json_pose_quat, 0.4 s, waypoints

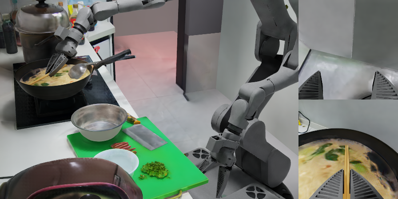R 755 -485 146, 75 28 -60, 34 -94 -1, 13. L 430 232 -168, 49 0 -87, -2 -100 -2, 119. Base. Camera 1274 1048 785, -51 -74 -44, -82 57 0
{"right": {"position": [0.755, -0.485, 0.146], "rotation": [0.081, -0.882, -0.154, -0.438], "gripper": 0.013}, "left": {"position": [0.430, 0.232, -0.168], "rotation": [0.005, -0.967, 0.011, -0.255], "gripper": 0.119}, "base": [0.000, 0.000, 0.000]}

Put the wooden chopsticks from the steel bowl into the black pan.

{"right": {"position": [0.754, -0.483, 0.134], "rotation": [0.081, -0.883, -0.156, -0.436], "gripper": 0.007}}
